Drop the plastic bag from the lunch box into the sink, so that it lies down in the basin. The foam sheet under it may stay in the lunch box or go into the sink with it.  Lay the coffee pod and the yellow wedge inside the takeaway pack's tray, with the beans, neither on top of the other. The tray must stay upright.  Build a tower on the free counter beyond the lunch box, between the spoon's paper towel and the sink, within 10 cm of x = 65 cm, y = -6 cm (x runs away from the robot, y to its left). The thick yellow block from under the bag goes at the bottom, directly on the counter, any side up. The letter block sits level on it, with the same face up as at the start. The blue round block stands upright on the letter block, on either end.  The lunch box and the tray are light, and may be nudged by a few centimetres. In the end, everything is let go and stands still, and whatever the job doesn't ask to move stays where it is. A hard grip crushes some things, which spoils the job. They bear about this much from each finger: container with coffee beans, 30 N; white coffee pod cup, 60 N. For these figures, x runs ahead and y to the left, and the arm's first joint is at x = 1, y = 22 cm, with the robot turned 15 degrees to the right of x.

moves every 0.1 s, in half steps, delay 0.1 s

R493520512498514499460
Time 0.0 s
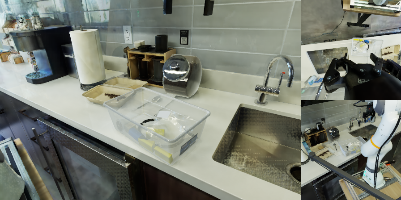C527 R518509351495600501426496567088e410425307

R484540526496530500460
R476560540492544499460
R475572550493552497469
R474576552491556497479
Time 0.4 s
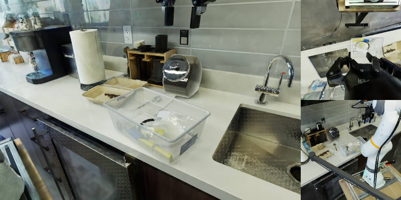C527 R515514354494600500436497577060e410425308

R475576550491558497489
R476574549491558497500
R476572547491558497500
R476574547491558497500
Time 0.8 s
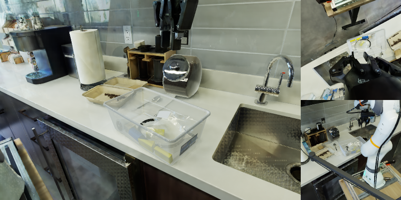C527 R511524361494600496456501590043e411425311

R476574547491560497500
R476574547491560497500
R476574549493560497500
R475574550493560497500
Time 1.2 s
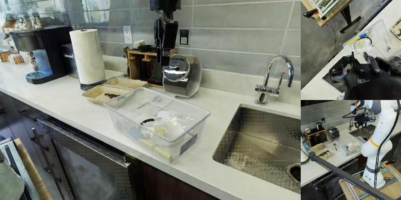C527 R506537368493599492486507599043e415425316

R474574552493560497500
R473576554493560497500
R473576556494560498500
R472578558494560498500
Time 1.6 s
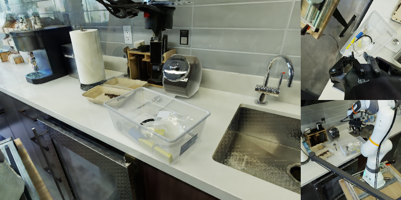C527 R502547375492599489515512598043e420426322

R470580557494560498500
R472586552494556498500
R472588545494552500500
R477578538496544500500
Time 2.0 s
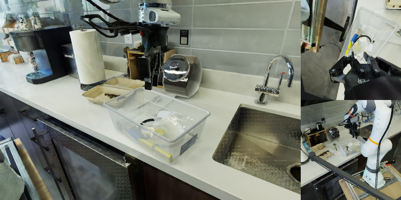C527 R497559382490599487541516590043e426428328

R482572525498534499500
R489562517500524500500
R492552510500518500500
R491542507502514501500
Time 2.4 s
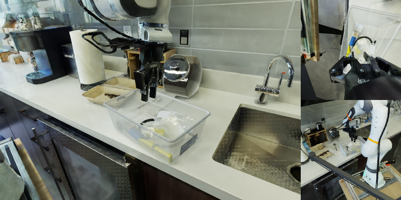C527 R495569384488598486553518583043e431430333

R491534507503510499500
R493528508503510499500
R493524506503508499500
R493522506503508499500
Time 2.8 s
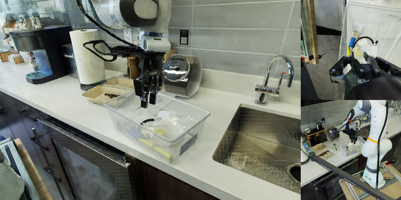C527 R494575384488598487556518581043e434432336

R493522506503508499500
R492522505503508499500
R493516506502508501500
R493510506502506501500
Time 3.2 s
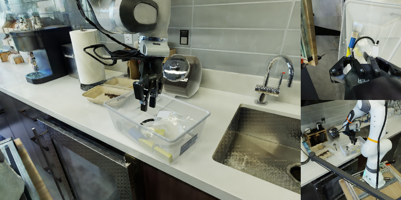C527 R494578384488598487557518580043e435433337

R495506509
R497502509
R497502509
R497502509
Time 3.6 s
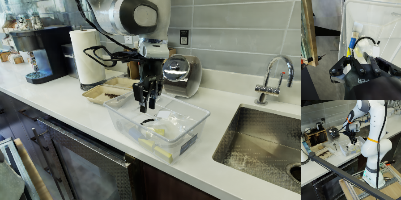C527 R494579384487598486558518580043e436433337

R497502507
R499502504
hold
hold
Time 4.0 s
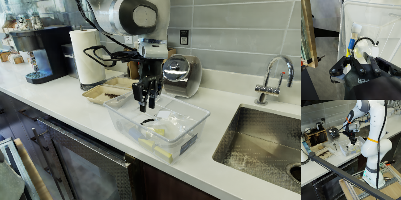C527 R493579385487598488559517579043e436433338

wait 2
R498526499
R496548499
R496550499
R496554499
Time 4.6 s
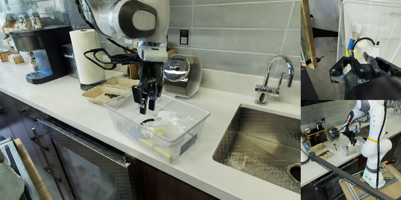C527 R493582385487599488559517579043e437434339

R498550499
R498544499
R500538500
R499530502
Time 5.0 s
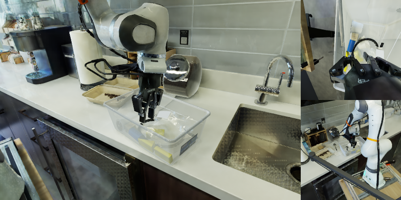C527 R492590385487598488559517579043e441437342

R500522500
R501518498
R499516497
R500514496
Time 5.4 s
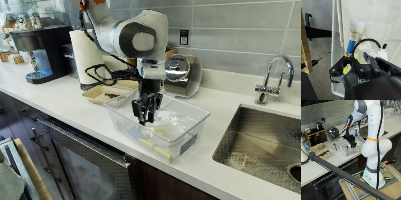C527 R492593384487598488559517579043e443439344

R498512495
R496512492
R496508494
R498506495
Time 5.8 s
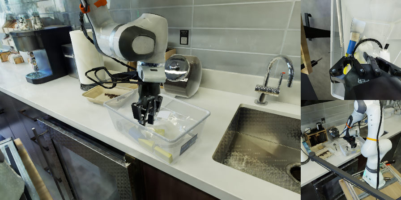C527 R491595384487598488560517578043e444439345

hold
hold
hold
R501500498500500500460
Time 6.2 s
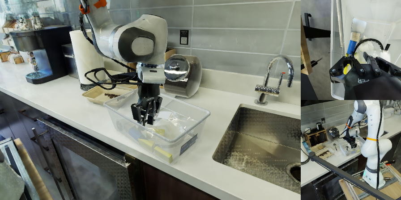C527 R491596383487598488560517578043e444439345

R500500500500500500460
R500500500500500500460
R498500499500498500470
R500500500500498500476
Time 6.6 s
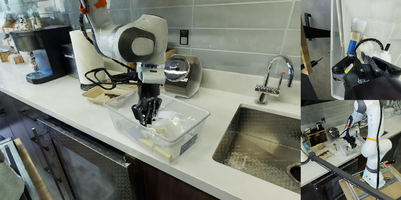C527 R491596383487598488560517578024e444439345

R500500500500498500476
R500500500500498500476
hold
R497472501
R496444500
R491400501
R485362499
R482332496
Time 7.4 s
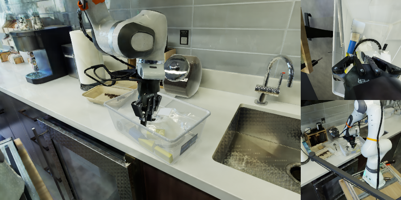C527 R491591384488599488559517579024e441437343

R478316492
R477362487
R503378475
R530392464
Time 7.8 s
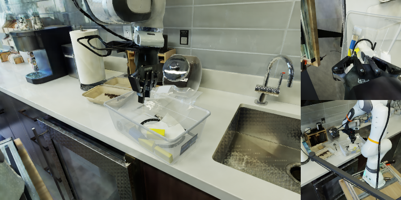C527 R491571386488599489559516579024e430430334

R559424456496498500490
R583448456496494500490
R594472454495492502490
R576486462495492502490
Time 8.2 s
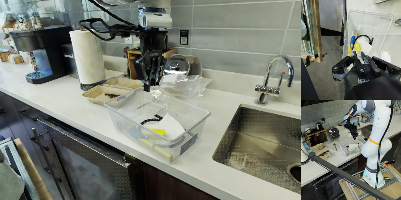C527 R498559382489599491559514579024e426428328

R580496464492492504490
R585502466492492504490
R597502463492492504490
R580500468492492504490
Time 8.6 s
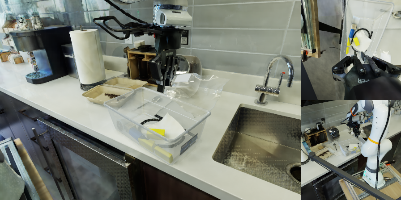C527 R508559377489599491558514580024e430429329

R585500467492492504490
R587500466492492504490
R599498464492492504490
R580498468492492504490
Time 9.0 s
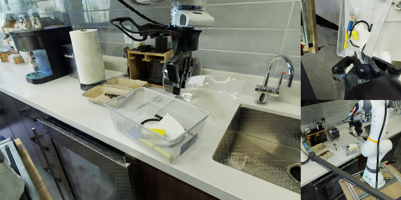C527 R519560374489599490556514581024e436432332

R585500467492492504490
R587500466494492504490
R597500463494492504490
R580498468494494504490
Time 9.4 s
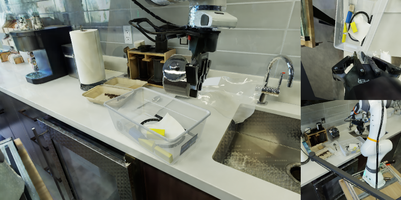C527 R531560370490599489554514583024e443435334

R582506469494494504490
R583512471496494505490
R593516468496494505490
R576514475496494505490
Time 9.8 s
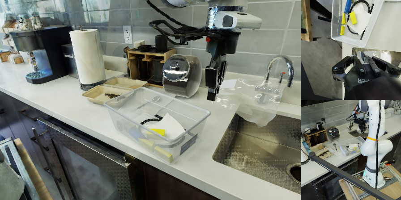C527 R542562365491599488553515584024e449439336

R573528476497496507490
R570540479497496507490
R577550477500496506490
R563540481500496506490
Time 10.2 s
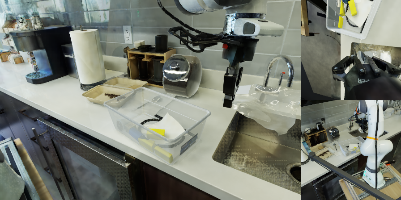C527 R551566362491599487551516584024e456445338

R560552482500496506490
R557560485500496504490
R557572485
R548558490
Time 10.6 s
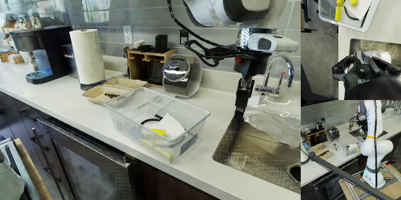C527 R558575359490599486550517585024e463452340

R551566489
R553570490501496503490
R555574491
R548564492
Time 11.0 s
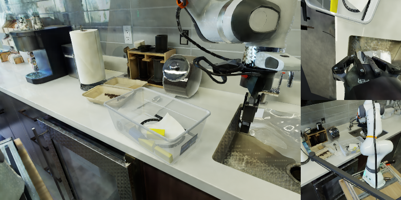C527 R563585357489598485549518585024e469460342

R545560493
R543550495
R539542498
R537536497
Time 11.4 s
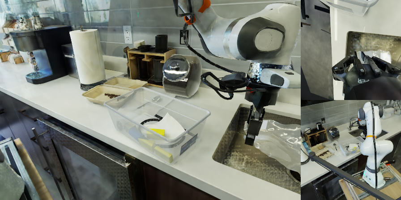C527 R567594355489598484548519586024e474467343

R532530499
R530526500
R528522500
R525520501
